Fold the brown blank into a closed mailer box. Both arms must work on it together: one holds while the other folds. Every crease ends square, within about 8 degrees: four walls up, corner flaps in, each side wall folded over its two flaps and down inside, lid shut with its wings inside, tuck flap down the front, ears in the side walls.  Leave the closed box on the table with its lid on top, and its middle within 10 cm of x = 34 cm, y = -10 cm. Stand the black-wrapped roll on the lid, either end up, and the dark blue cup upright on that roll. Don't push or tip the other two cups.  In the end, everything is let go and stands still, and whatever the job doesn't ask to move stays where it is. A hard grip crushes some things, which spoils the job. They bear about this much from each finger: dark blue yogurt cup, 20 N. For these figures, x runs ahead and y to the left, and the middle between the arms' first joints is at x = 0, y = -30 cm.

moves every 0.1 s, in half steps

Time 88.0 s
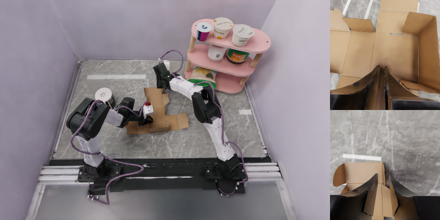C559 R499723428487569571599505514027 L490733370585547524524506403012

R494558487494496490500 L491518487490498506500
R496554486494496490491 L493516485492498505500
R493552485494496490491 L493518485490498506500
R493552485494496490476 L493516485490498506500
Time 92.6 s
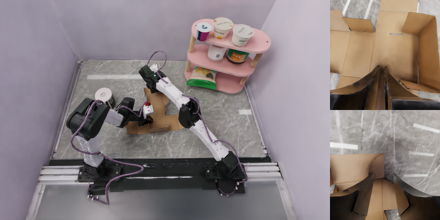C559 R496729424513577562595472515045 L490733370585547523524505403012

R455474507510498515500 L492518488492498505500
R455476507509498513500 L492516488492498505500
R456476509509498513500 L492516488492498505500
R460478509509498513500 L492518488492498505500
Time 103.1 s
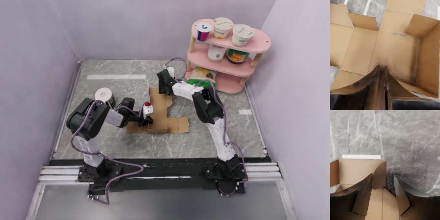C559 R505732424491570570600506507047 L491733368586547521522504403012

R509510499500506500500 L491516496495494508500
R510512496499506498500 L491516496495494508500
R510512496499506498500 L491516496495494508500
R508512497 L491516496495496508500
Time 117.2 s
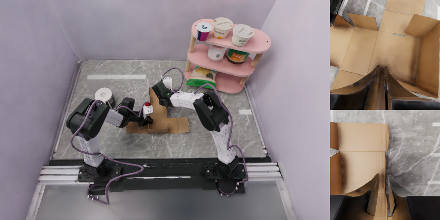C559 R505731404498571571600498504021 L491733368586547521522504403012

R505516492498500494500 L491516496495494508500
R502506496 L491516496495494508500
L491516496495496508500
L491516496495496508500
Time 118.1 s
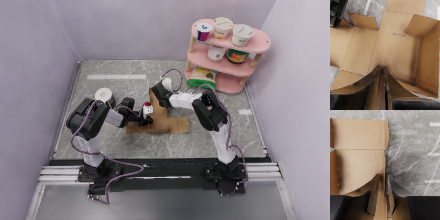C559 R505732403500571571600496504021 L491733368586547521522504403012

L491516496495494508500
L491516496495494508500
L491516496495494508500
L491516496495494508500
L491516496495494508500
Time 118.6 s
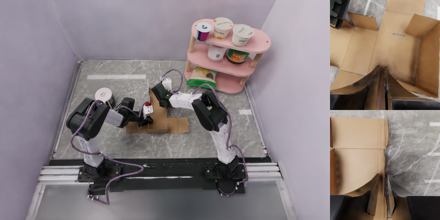C559 R505733403500571571600496504021 L491733368586547521522504403012

R498496501498500501486 L491516496495494508500
R498496501498500501486 L491516496495494508500
R498496501498500501490 L491516496495494508500
L491516496495494508500
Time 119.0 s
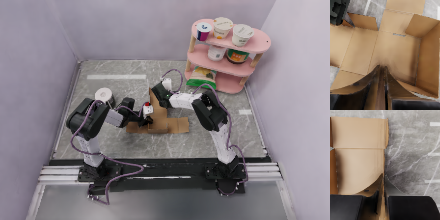C559 R505733403500571571600496505004 L491733368586547521522504403012

L491516496495494508500
L491516496495496508500
L491516496495496508500
L491516496495496508500
R500496500500500500496 L491516496495494508500
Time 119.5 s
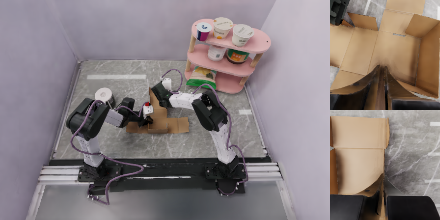C559 R505733403499571570600496505002 L491733368586547521522504403012

L491516496495494508500
L491516496495494508500
L491516496495494508500
L491516496495494508500
L491516496495494508500
L491516496495494508500
L491516496495494508500
L491516496495494508500
R503490501497500499500 L491516496495494508500
R503480501492500498500 L491516496495494508500
R502470496487500499500 L491516496495494508500
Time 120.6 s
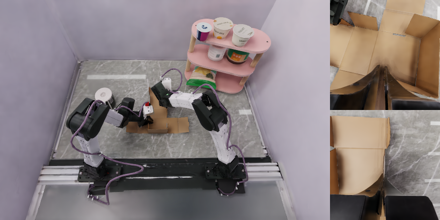C559 R504732403500572569600495505001 L491733368586547521522504403012

R498464489486500500500 L491516496495494508500
R499462484489500502500 L491516496495494508500
R500462481492500503500 L491516496495494508500
R501460476495500503500 L491516496495494508500
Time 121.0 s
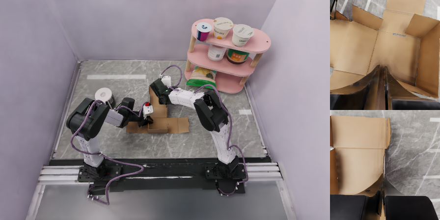C559 R504727402501575566600495505001 L491733368586547521522503402012

R501460471 L491516496495494508500
R501462468 L491516496495494508500
R503464467 L491516496495496508500
R503474475 L491516496495496508500
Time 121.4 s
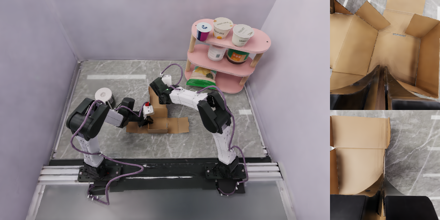C559 R504723399500576565600496505001 L491733368586547521522503402012

R504482483 L491516496495494508500
R504490491 L491516496495494508500
R504492495 L491516496495494508500
R504492495 L491516496495494508500
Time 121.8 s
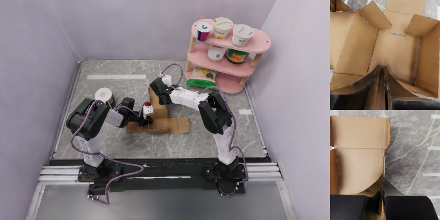C559 R505722397500577564600496505001 L491733368586547521522503402012

R504492495 L491516496495494508500
R502492496 L491516496495494508500
R502494499 L491516496495494508500
R502496503 L491516496495494508500
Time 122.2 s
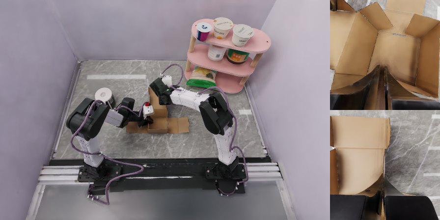C559 R505721396500576565600496505001 L491733368586547521522503402012

R502498503 L491516496495494508500
R502498503 L491516496495494508500
R502498503 L491516496495494508500
R502498503 L491516496495494508500
L491516496495494508500
L491516496495494508500
L491516496495496508500
L491516496495496508500
L491516496495494508500
R501494494 L491516496495494508500
R501490487 L491516496495494508500
R501488480 L491516496495494508500
R502488477 L491516496495494508500
R503490482 L491516496495494508500
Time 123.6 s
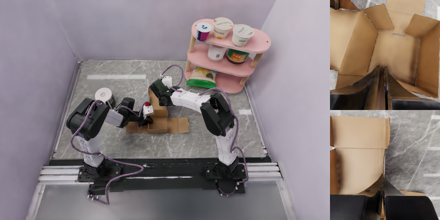C559 R505720394500576565600496505001 L491733368586547521522503402012

R503492482 L491516496495494508500
R503494482 L491516496495494508500
R503494482 L491516496495494508500
R503494479 L491516496495494508500
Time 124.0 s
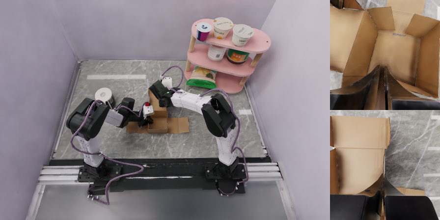C559 R505719392500575566600496505001 L491733368586547521522503402012

R503494479 L491516496495494508500
R503496482 L491516496495494508500
R503496486 L491516496495494508500
R502498489 L491516496495494508500
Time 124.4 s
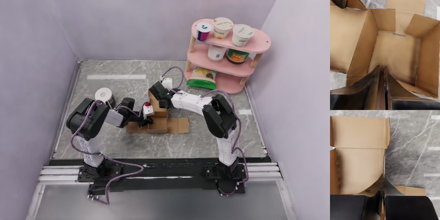C559 R505719390500575566600496504001 L491733368586547521522503402012

R502498492 L491516496495494508500
R502498492 L491516496495494508500
R502498492 L492516498495494508500
R500498493 L492516498495494508500
R500498493 L490516499495494508500
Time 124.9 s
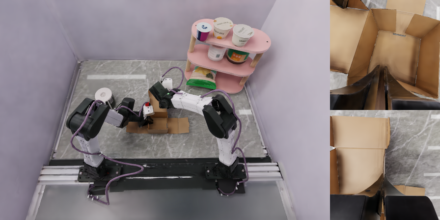C559 R505719390500575566600496504001 L491733368586547520521503402012

R501498494 L490516499495494508500
R501498497 L490516499495494508500
L490516499495494508500
L490516499495494508500
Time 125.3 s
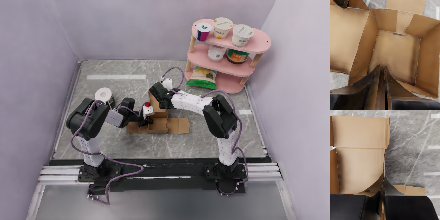C559 R505719389500576565600496504001 L491733368586546520521503402012

L490516499495494508500
L488516500495494508500
L488516500496492509500
L489516502496492509500
R498498497 L489516502496492509500
R497498492 L489516502496492509500
R497498492 L489516502496492509500
R498498494 L489516502496492509500
R498500497 L489516502496492509500
R500502496 L489516502496492509500
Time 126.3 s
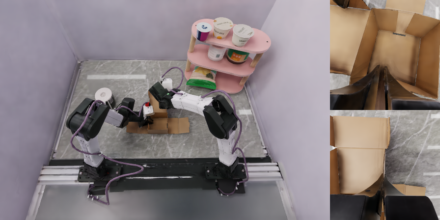C559 R505718388500576565600496504001 L491733368586546520521503402012

R500502496 L489516502496492509500
R500502496 L489516502496492509500
L489516502496492509500
L489516502496492509500
L489516502496492509500
L489518502496492509500
L489516502496492509500
L489516502496492509500
L489516502496492509500
L489516502496492509500
L489516502496492509500
L489516502496492509500
L489516502496492509500
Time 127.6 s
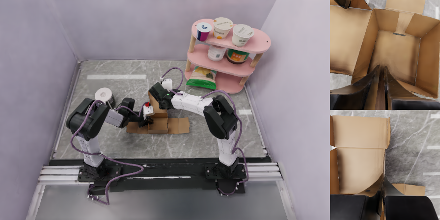C559 R505718388500576565600496505001 L491733368586546520521503402012

R498500501501500502517 L489516502496492509500
R498500501501500502517 L488516503496492509500
R498500501501500502515 L489516502496492509500
R496508500 L489516502497492507500
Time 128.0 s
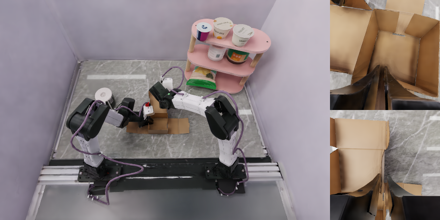C559 R505716388500575567600495505017 L491733367586547520521503402012

R494516499 L489516502497492507500
R494518499 L489516502497492507500
R494518499 L489516502495492508500
R496516500497500502518 L489516502495492508500
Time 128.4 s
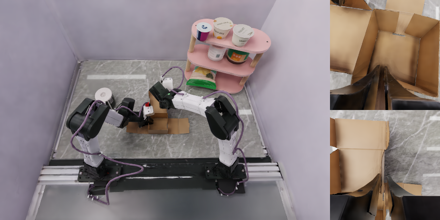C559 R505716388500575567600495505019 L491733367586547520521503402012

R496516500497500502518 L489516502495492508500
R494516499496500500514 L489516502495494508500
R496514498 L489516502495492508500
R496512498 L489516502495492508500
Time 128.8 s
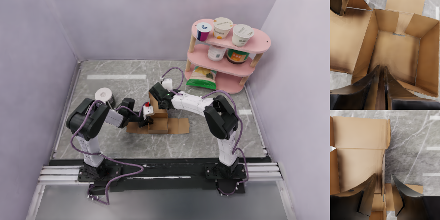C559 R505718388501575566600495505035 L491733367586547520521503402012

L489516502495492508500
R498496501 L489516502495492508500
R498494501501500502511 L489516502495492508500
R498494501501500502511 L489516502495492508500
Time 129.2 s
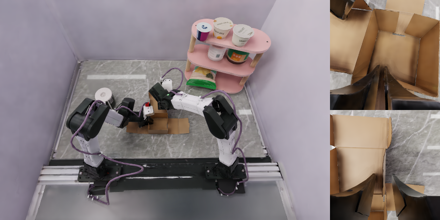C559 R505719388500576565600495505041 L491733367586547520521503402012

R499494503501500502508 L489516502495492508500
R499494503 L489516502495492508500
R499494503 L489516502495492508500
R499494503 L489516502495492508500
R499484503 L489516502495492508500
R499472503 L489516502495492508500
R499444503 L489516502495492508500
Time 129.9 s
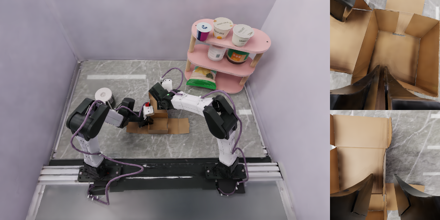C559 R505719388500576565600495505045 L491733367586547520521503402012

R498416501 L489516502495494508500
R500410500 L489516502495494508500
R504416495 L489516502495492508500
R526440481501502509500 L489516502495492508500
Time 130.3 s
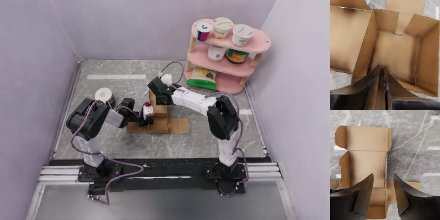C559 R504709389499575566600497505045 L491733367586547520521503402012

R544460469501502516500 L489516502495492508500
R566472455501502528500 L489516502495492508500
R577476453503504538500 L489516502495492508500
R561476468507504541500 L489516502495492508500
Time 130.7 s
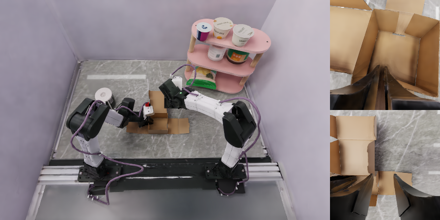C559 R515706381493576564600506503045 L491733367586547520521503402012

R548482472507502545500 L489516502495494508500
R542492469509498547500 L489516502495492508500
R536504467505498542500 L489516502495492508500
R538514466506498539500 L489516502495492508500
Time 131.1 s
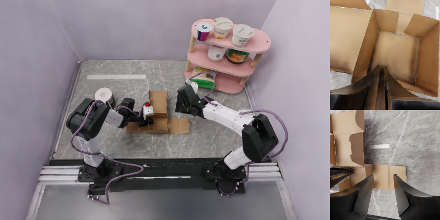C559 R525707375481573565597524501045 L491733367586547520521503402012

R527518471507496541500 L489516502495494508500
R529532467505496537500 L489516502495492508500
R518524476505496530500 L489516502495492508500
R509512485507494526500 L489516502495492508500
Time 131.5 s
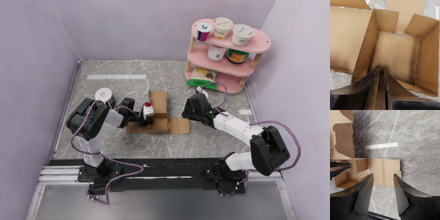C559 R532713369472571565593537499045 L491733367586547520521503402012

R504506491509494525500 L489516502495492508500
R509510487508496523500 L489516502495492508500
R511510488507496519500 L489516502495492508500
R506506491506496517500 L489516502495492508500
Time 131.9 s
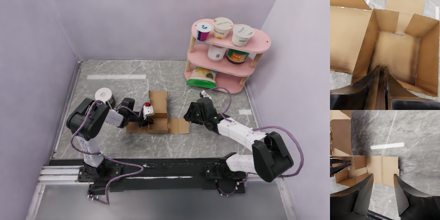C559 R535716366466567566589545500045 L491733367586547520521503402012

R503502493507496515500 L489516502495494508500
R504504495506496513500 L489516502495492508500
R503506493505496511500 L489516502495492508500
R505506492505496511500 L489516502495492508500
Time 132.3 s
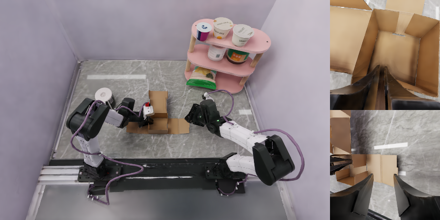C559 R537717365463565566587549501045 L491733367586547520521503402012

R506506494506496510500 L489516502495492508500
R502500496505496508500 L489516502495492508500
R497496499506496506500 L489516502495494508500
R494494502505496504500 L489516502495492508500
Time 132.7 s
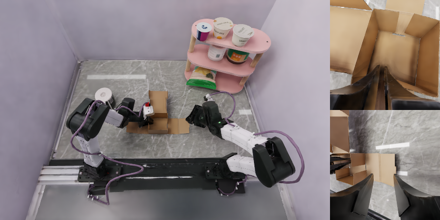C559 R538718364461564566586551500045 L491733367586547520521503402012

R497496502505496504500 L489516502495492508500
R497496502504498502500 L489516502495492508500
R497496502504498502500 L489516502495492508500
L489516502495494508500
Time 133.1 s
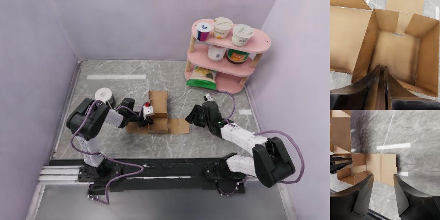C559 R537717364460563567585552501045 L491733367586547520521503402012

L489516502495494508500
L489516502495492508500
L489516502495492508500
L489516502495492508500
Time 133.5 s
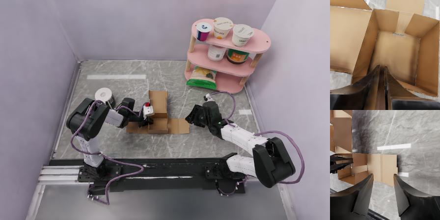C559 R537717364460562567585553502045 L491733367586547520521503402012

L489516502495492508500
L489516502495494508500
R510530501 L489516502495492508500
R519558504 L489516502495492508500
R522570505 L489516502495492508500
R513550506 L489516502495492508500
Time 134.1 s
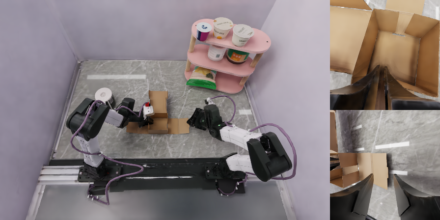C559 R541726363462565565586552499045 L491733367586547520521503402012

R496512512507496503500 L489516502495494508500
R479502518512496504500 L489516502495492508500
R471522514508496502500 L489516502495492508500
R472538504 L489516502495492508500
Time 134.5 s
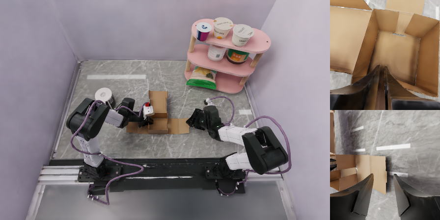C559 R539729365459563566585553502045 L491733367586547520521503402012

R472538501 L489516502495494508500
R477514508 L489516502495492508500
R481512503 L489516502495492508500
R477508498498506497500 L489516502495494508500
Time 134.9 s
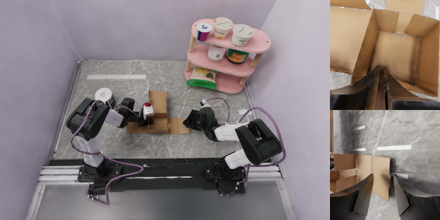C559 R535731366458560568585553506045 L491733367586547520521503402012

R473506496496506493500 L489516502495494508500
R473496496496506486500 L489516502495492508500
R477488501493506478500 L489516502495492508500
R479480504494508473491 L489516502495492508500
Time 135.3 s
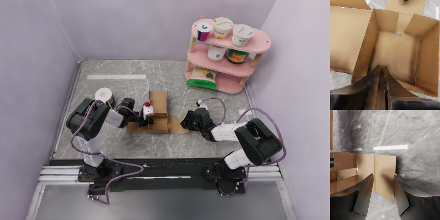C559 R532731365463564567588547505045 L491733367586547520521503402012

R474472505498506471491 L489516502495492508500
R471472502499504465484 L489516502495494508500
R479480501499506461490 L489516502495494508500
R494492502497510462493 L489516502495492508500
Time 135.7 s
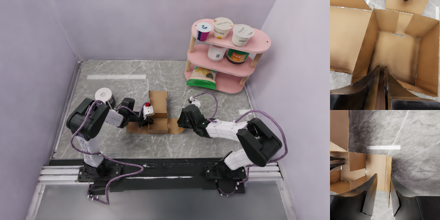C559 R525725365468567568593536508029 L491733367586547520521503402012

R504506500496512460489 L489516502495492508500
R510516496496512460490 L489516502495492508500
R505514497496510460493 L489516502495492508500
R500508500498510463500 L489516502495494508500
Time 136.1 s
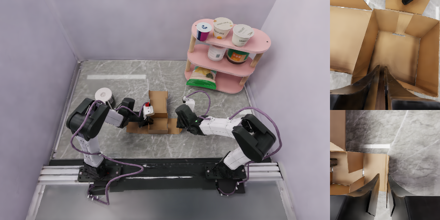C559 R523727365480572567598521507019 L491733367586547520521503402012

R505502504501510464491 L489516502495492508500
R511498502501510464491 L489516502495492508500
R515498502502510470494 L489516502495492508500
R517498501500508478500 L489516502495492508500
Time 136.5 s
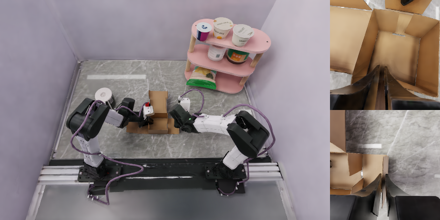C559 R522727365489574567599510506010 L491733367586547520521503402012

R516498499502508485500 L489516502495492508500
R512500500501506487500 L489516502495494508500
R508498502501506490500 L489516502495494508500
R506498501502506492500 L489516502495492508500
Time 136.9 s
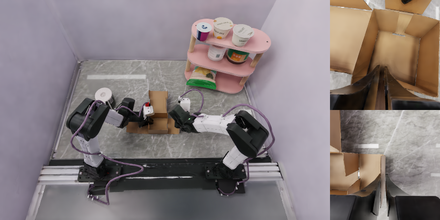C559 R523727365493574567600505505010 L491733367586547520521503402012

R504498502501504494500 L489516502495492508500
L489516502495492508500
L489516502495492508500
L489516502495492508500
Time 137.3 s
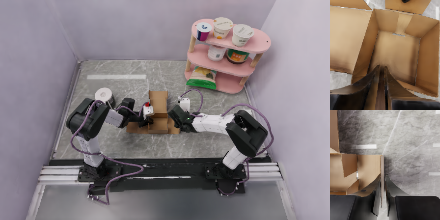C559 R524727365496574567600503503010 L491733367586547520521503402012

L489516502495494508500
L489516502495492508500
L489516502495492508500
L489516502495492508500
L489516502495492508500
R499498498500500500490 L489516502495494508500
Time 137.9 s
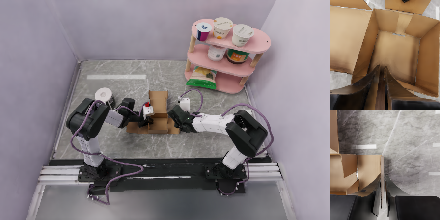C559 R524727365496574567600503503008 L491733367586547520521503402012

R499498498500500500490 L489516502495492508500
R499500498500500500495 L489516502495492508500
L489516502495492508500
L489516502495492508500
L488516503495492508500
R501496497 L489516502495492508500
R501492497 L489516502495492508500
